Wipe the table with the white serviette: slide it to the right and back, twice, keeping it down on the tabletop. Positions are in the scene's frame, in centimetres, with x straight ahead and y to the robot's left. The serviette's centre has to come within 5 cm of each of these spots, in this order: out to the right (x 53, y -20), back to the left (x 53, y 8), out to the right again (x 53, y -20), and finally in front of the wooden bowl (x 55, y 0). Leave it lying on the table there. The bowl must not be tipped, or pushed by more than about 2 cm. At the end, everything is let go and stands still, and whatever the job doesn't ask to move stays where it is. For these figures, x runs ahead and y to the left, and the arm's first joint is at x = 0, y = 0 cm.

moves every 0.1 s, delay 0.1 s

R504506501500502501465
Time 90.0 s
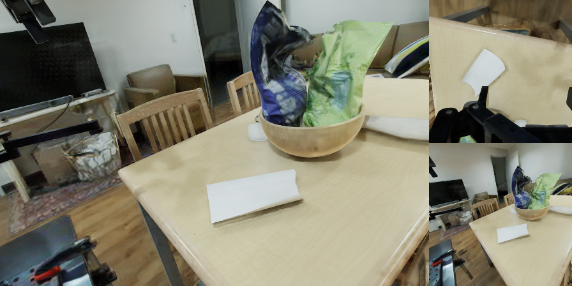C526 R436497357526597498432520571088e359435255

R508511503500503501465
R517522505501506502469
R526531508502509503479
R527531508502510503489
R529533509502511503500
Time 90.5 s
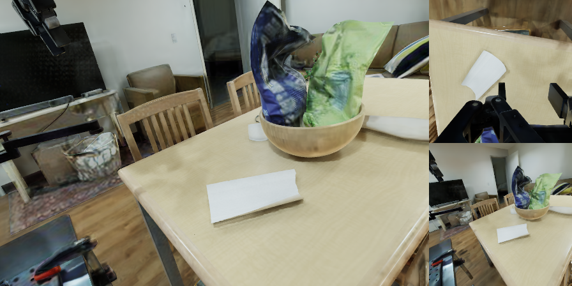C526 R441504358524597497436518575053e361432259

R529534510503512504500
R528533510503511503500
R529535510503512504500
R530537510503512504500
R529535510502512504500
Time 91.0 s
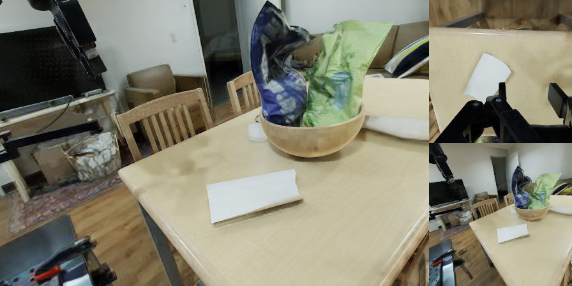C526 R450517361519598496445514582053e368426269

R530536510502512504500
R531537511502512504500
R530534511502511503500
R531535512502512503500
R533535513502512503500
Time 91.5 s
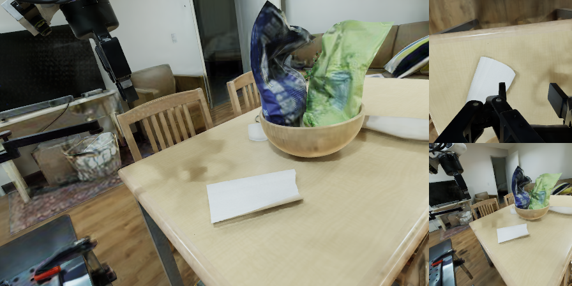C526 R460531363513599497456509589053e379422281

R532533512501511502500
R533534512501511502500
R534536513501511503500
R533534513501511503500
R534536513501511503500
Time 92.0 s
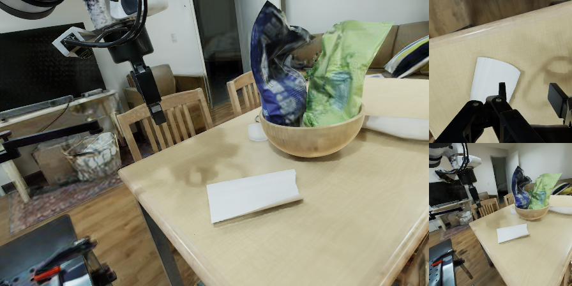C526 R470544366508600497467505594053e394420291

R535537513501512503500
R533535512501511502500
R534536512501511503500
R535537511502512503500
R535535510502511502500
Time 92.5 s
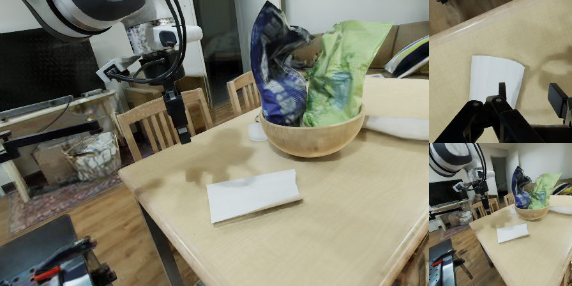C526 R479557369504600498480503598053e412422300

R536537510501511502500
R536538510501511502500
R535536510501511502500
R534536509501508501500
R533533507501505500500
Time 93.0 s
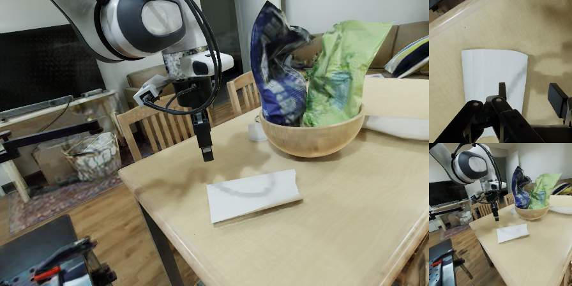C526 R489570371500600499491501600053e427429306

R530529506
R526525506
R521518505
R518514504
R516511503
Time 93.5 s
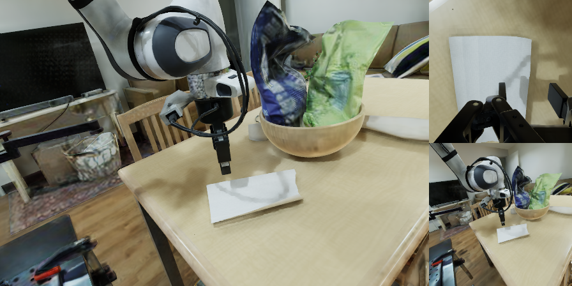C526 R496580372499600500493500600053e437435310

R515509502
R514508501
R514508501
R513508501
R513508501
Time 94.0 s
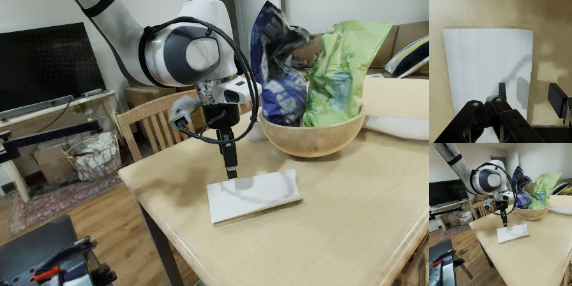C526 R499583373499600500493500600053e440437312

R511506501
R510503501
R508501501
R507500500
R507499500
